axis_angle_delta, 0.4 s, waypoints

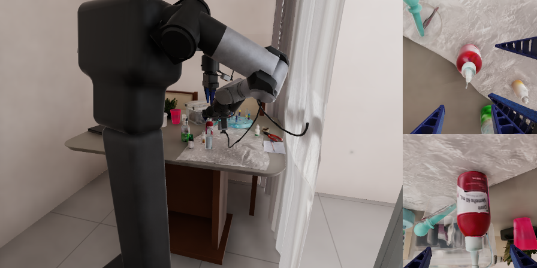R 438 -18 98, 46 56 -69, -77 64 0, 73. L 462 16 180, 4 -3 -100, -57 -82 0, 45. Camera -519 -638 442, 76 55 -35, 59 -81 0

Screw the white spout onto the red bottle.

done
